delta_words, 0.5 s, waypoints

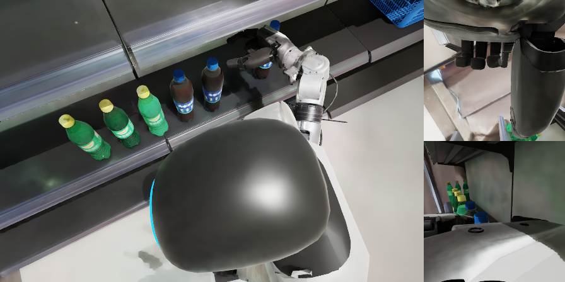R 57 534 488, -100 3 4, 4 3 100, 61, tips -46 64 198, -47 142 205, -40 77 130, -64 82 125, -80 90 121. L -169 628 -193, -91 15 39, -42 -24 -88, 104, tips 6 43 197, 11 170 209, 21 89 128, 40 92 130, 61 100 128. Camera 785, 0 92 39, 100 0 0

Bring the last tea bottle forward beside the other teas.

R right 108 up 36 away 81 tipnear 1 cw 38 tipright 6 open 7t500500500i500500500 L right 0
